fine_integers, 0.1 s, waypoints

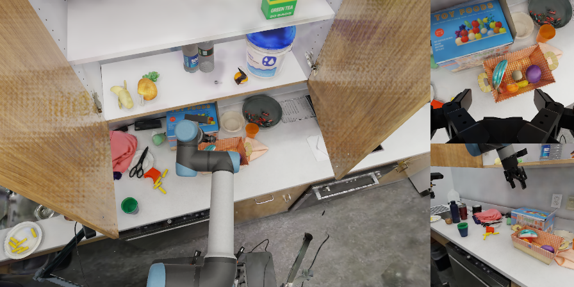R 584 -65 390, 35 -22 -91, -42 -91 6, 85. Camera 6 17 1431, 46 -12 -88, -25 -97 0
58350,-6494,39004,28731,-6074,5893,8482

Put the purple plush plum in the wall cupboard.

59148,-11964,29165,27593,-8828,3758,8500
